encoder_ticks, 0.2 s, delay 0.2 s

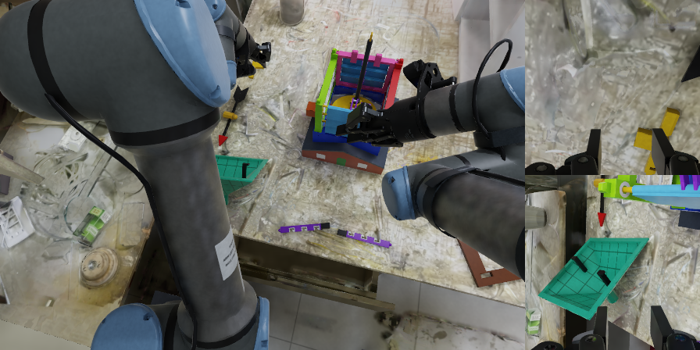R joints -65 -106 -130 -4 131 34, 454 -1 267, 6 75 -66, 5 -67 -74, 30. L joints -73 -128 -101 -23 77 -179, 719 275 127, 34 -13 -93, -18 96 -20, 35. Camera 91 7 885, 36 21 -91, 23 -96 -13
1308,841,570,1997,3533,2439,30,1214,587,897,1787,2922,14,35

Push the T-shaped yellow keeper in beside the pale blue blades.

1311,832,570,2012,3543,2461,29,1214,553,926,1796,2949,57,36
